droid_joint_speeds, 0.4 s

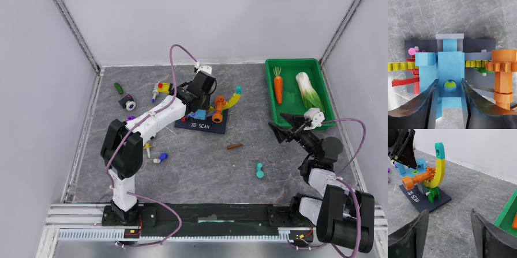R joints -14 65 11 68 -53 12, 295 -235 202, 76 64 14, 65 -76 0, 55. L joints -37 110 91 -30 -20 -21, 413 35 147, 70 -12 -70, -17 -98 0, 28. Camera -149 24 948, 48 4 -88, 1 -100 -4

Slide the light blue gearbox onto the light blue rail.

[0.00, 0.00, 0.00, 0.00, 0.00, 0.00, 0.32, 0.03, 0.10, 0.13, -0.03, 0.02, 0.02, 0.84]
